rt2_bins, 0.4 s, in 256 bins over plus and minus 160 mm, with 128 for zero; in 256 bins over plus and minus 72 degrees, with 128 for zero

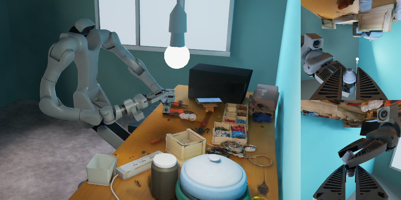R 480 7 247, 67 70 25, -72 69 0, 29. L 485 2 206, 22 -94 26, 97 23 0, 41. Camera 1074 -1590 828, -36 87 -34, 92 39 0

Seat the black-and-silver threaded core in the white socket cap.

0 128 128 128 128 128 128 214 128 128 128 128 128 128 199
